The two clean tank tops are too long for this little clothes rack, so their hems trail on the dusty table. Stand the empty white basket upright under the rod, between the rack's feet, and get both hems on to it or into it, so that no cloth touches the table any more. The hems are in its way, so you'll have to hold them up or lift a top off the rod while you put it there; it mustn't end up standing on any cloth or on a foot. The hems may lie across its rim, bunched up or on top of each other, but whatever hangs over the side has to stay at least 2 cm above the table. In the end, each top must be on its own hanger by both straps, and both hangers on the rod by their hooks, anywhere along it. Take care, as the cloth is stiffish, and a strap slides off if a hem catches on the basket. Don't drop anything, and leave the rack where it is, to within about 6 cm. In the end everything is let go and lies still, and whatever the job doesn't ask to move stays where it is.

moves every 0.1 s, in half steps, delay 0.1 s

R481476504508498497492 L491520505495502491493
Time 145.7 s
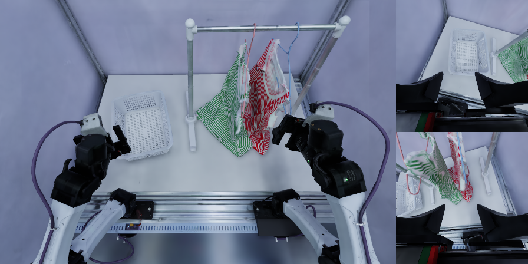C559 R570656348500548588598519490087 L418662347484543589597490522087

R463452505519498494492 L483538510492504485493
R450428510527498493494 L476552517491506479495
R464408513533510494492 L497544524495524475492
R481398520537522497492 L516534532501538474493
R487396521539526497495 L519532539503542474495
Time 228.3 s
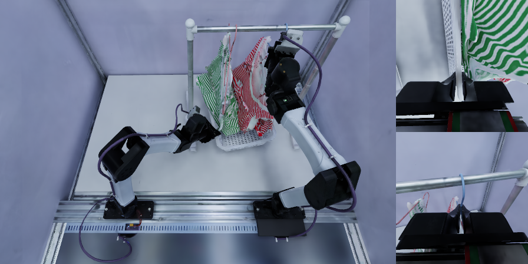C559 R565620413524482595597500476006 L515712382559554560564423506014

R498500502500500500526 L499504510496498501520
L499494510
L497494510
L497494510
L497494508
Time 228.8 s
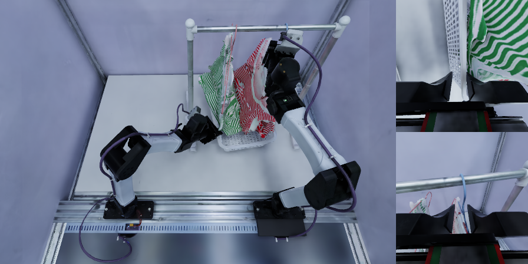C559 R565620413524482595597500476034 L516714382558556559565425507035

R493488473 L483478488
R487478446 L470462470
R491478444 L468462470
R494466425 L459448458
R501462417500506500500 L461434459507498493500
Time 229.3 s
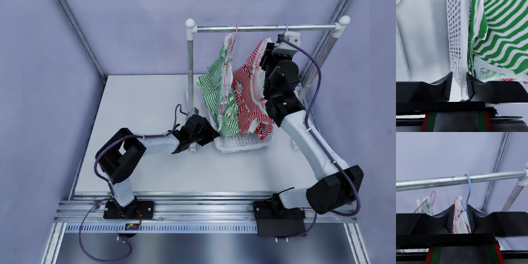C559 R562618409521481596598500479034 L512714378556560557568427510035

R501478432496508498500 L472432468509498489500
R497482427496508498512 L473420472512498487504
R500484423495510495512 L481414477514498484500
R501490432493508495509 L484416480514498484500
R500484421495508495517 L484410480514498482507
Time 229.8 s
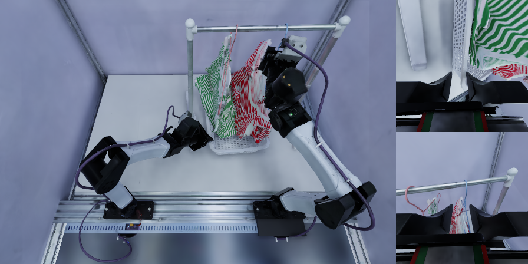C559 R558611396520479596598502480045 L503710371553564555571431513039

R506482422495510495516 L490412483517498480507
R504484424495510495512 L490418481514498482505
R507492446493510495500 L499426490515500480500
R514494455493512495516 L503428492515500480507
R515494462493512495516 L505432495515500480507
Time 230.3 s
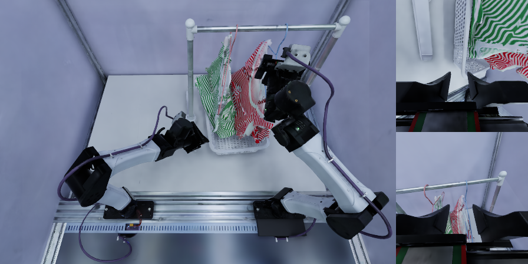C559 R555607384520479596598502480064 L498704366553564556571431513046

R509490459495510495511 L505434493515500480505
R512482457499508496500 L509430495517500480500
R517480460500508498500 L510432497517500478500
R519480464500508498500 L512436500517500480500
R516482470500508498500 L512436500517498480500
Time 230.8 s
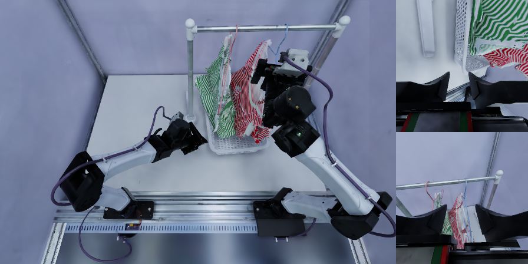C559 R554607378521481596598500479077 L496702364552565555571431513051

R514482472500508498500 L512436502517498478500
R514482472500508500500 L514434502517500478500
R515480476502506500500 L514434504517498478500
R519480478502506502500 L517438506517498478500
R522478483504506502500 L519440509517498478500
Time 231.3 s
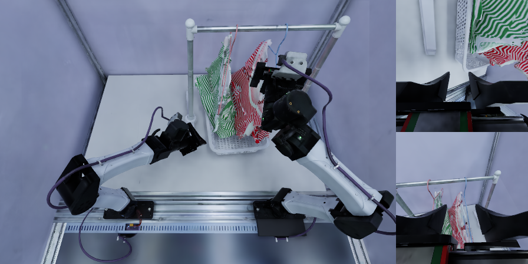C559 R553607375521482596598498478077 L494701362552565555572432513051

R520480484504506502500 L521440511517498478500
R518480486504506502500 L521440511517498476500
R516482488504504502500 L521440511517500476500
R514482488 L521442511517500478500
R511484491 L520452515515500480500
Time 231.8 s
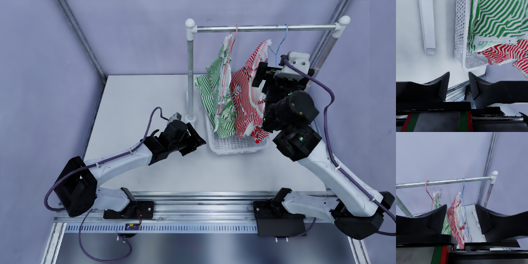C559 R554606374523482596597498476077 L494699361553563556571430512051

R507488495 L520466515512500485500
L515478512507500489500
R498504502 L511486507505500493500
R496506503 L507492505
R496506503 L504498502
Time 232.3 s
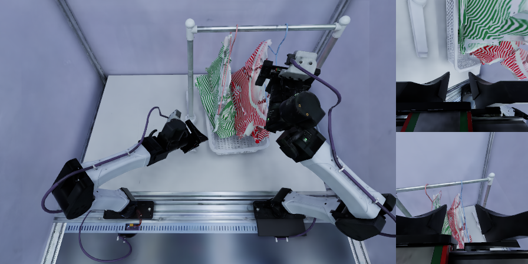C559 R556604373524480595597500475077 L497694363558556560565424508051

R496506503
R496506503 L500504498
R496506503 L498506498
R496506503 L498506498
R496504503 L498506498
R498504502 L498506498
R498504502 L498506498
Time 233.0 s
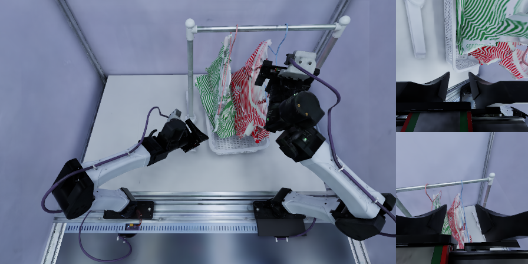C559 R555604373524480595597500475077 L497693363558555560564424508051

L498506498
L498506498
R501516474490496501494 L498504498
R503532448480490501494 L498504500
R506538434475488503495
R518542424473490505493
R522544420471490506493
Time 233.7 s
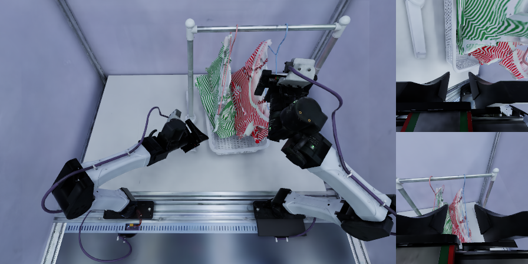C559 R553607367517487598598498482071 L497693363558555560564424508051

R517546428471492504495
R519558430467494502493
R525568431466496502494
R524568443468498498495
R527582447466500496493
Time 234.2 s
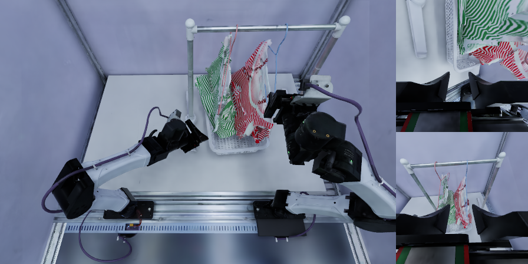C559 R554613352504503600600502496059 L497694363557556560565424508051

R530596453465502493494
R529590461469504492500
R533598462469502492494
R541598467469500494494
R540570475476502499495
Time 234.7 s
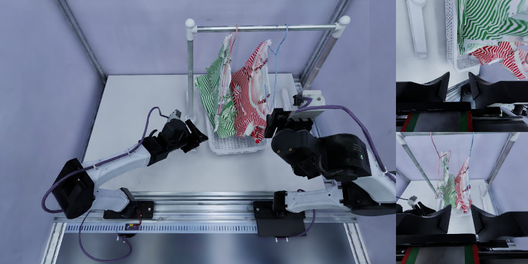C559 R553627345498522598600500502050 L497694363557556560565424509051

R532546484484502498500
R521522493492504497500
R515514496497504496500
R512510500499504496500
R512508500499504496500
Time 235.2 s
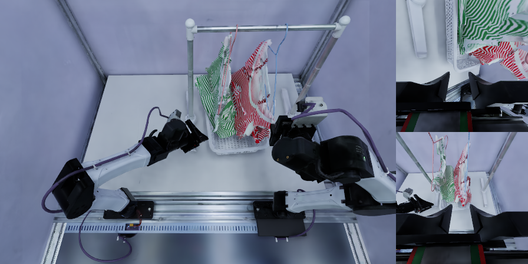C559 R556633342497530595600502502048 L497694363557556560565424509051

R510506499499504496500
R508504499
R506502501
R506502501
R506502501
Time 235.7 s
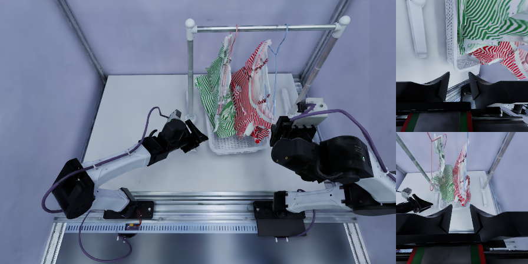C559 R557634342498530595600502502048 L497694363557556560565424508051

R504500501
R504500501
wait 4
R504500499
R504500499
R504500499
R508528503497496496493
R509558507493492495493
R504580513490488499493
R484572516493480511500
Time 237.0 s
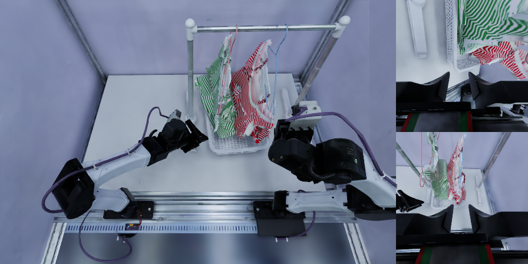C559 R561642342504535594600491499041 L497694363557556560565424508051

R462548527497478520500
R445532539504478519500
R437506538510478519500
R438490544513478522495
R446478545517480524495
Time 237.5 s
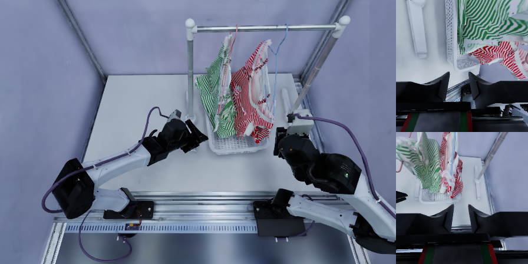C559 R564658345502543590599488503038 L497694363557556560565424508051

R458476547517486524500
R457470539517486522500
R453464536520484521495
R457464537520486519495
R463468540520488519500
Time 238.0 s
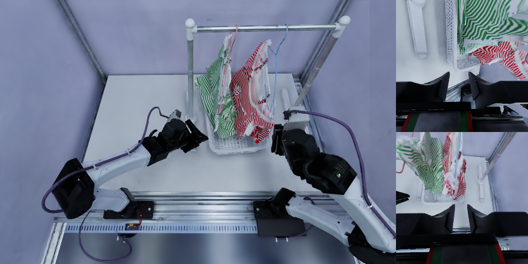C559 R563660348500544590600491504030 L497694363557556560565424508051

R465470540520490519500
R464468542520490519500
R463466540520488517500
R465462536520490517500
R464462532520490517500
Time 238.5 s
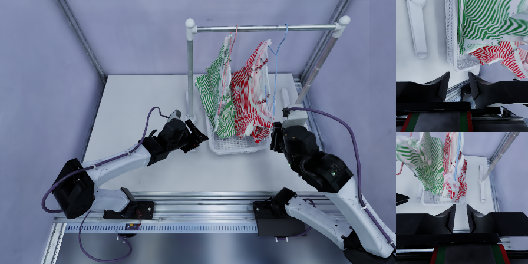C559 R563661351500545589600492504030 L497694363557556560565424508051

R466462528520490515479
R468462526520492515479
R470462526520492515486
R470462526520494515500
R473462525520494515500
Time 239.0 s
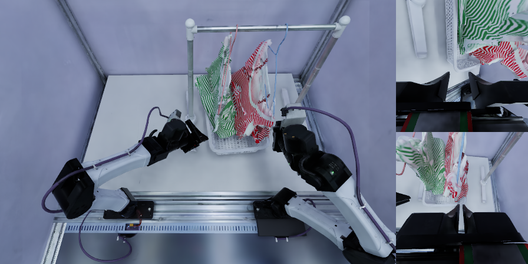C559 R562661352498545589600492506009 L497694363557556560565424508051

R477462521518496514500
R482466518517498512500
R486470514515498512500
R491476511511500507500
R495484507507500505500
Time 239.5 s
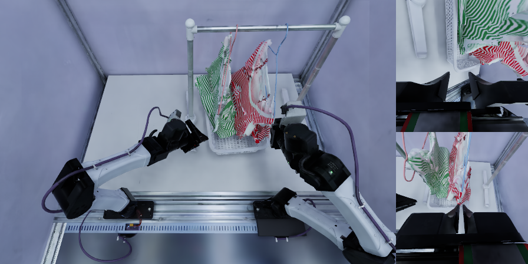C559 R559658354494539592600497508009 L497694363557556560565424508051

R498490502
R502496500502502502491
R502500498500500500490
R502500498500502500495
hold
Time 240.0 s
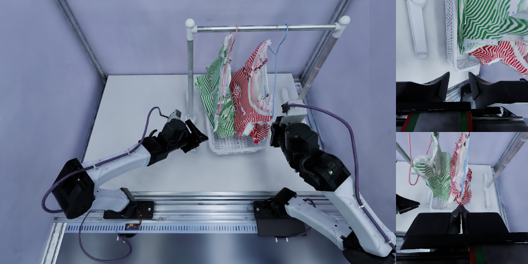C559 R559656355493537593600498508000 L497694363557556560565424508051

hold
R504502499
R504502499
R504502499
R504502499
hold
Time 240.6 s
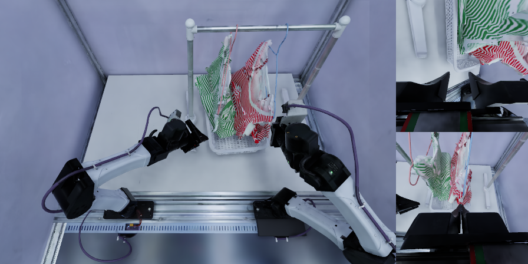C559 R559656355494536593600498508000 L497694363557556560565424508051

hold
hold
hold
R502500496498500500532
R503498494498500500532
R505496493498500500540
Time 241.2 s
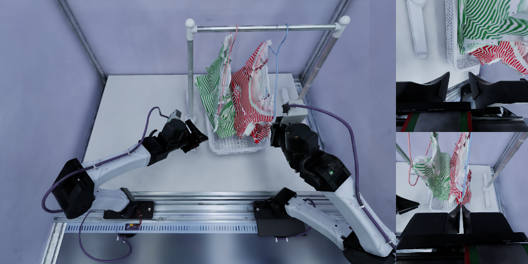C559 R559656355494536593600498507017 L497694363557556560565424508051

R505492493500500500535
R505490495500498502529
R502488496502498502515
R501488496
R499488496
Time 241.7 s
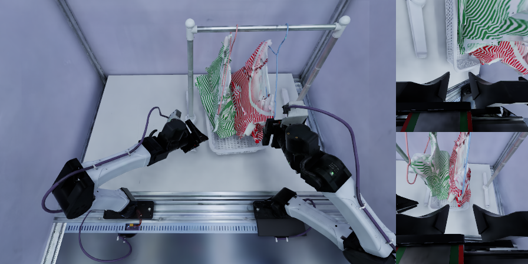C559 R560657354495537593600498507064 L497694363557556560565424508051

R498490498
R498490498
R498490498
R498490500
R500494500
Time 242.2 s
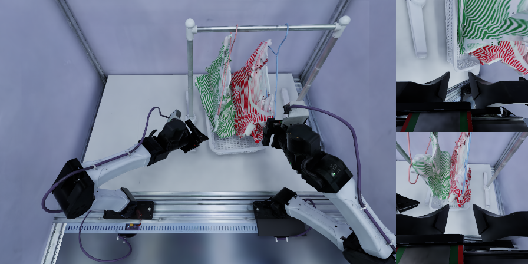C559 R559656354493537593600499508064 L497694363557556560565424508051

hold
hold
hold
hold
R500494516504502499500
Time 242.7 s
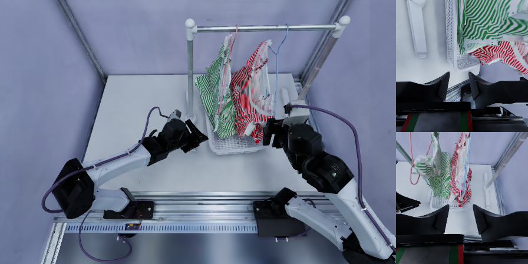C559 R559656354493537593600499508064 L497694363557556560565424508051

R500490530510504499500
R498490530510504499500
R493490537512504502500
R489498539508502499500
R490502543508504499500
